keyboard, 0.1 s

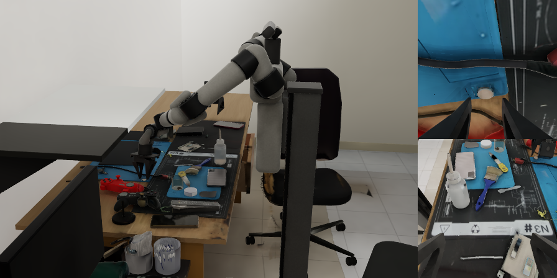R -4 652 2156, -12 50 -86, -99 0 15, 89. L -261 809 1779, -6 98 -20, 94 -1 -34, 31. Camera 824, 0 34 94, 100 0 0

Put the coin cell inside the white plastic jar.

L> f2
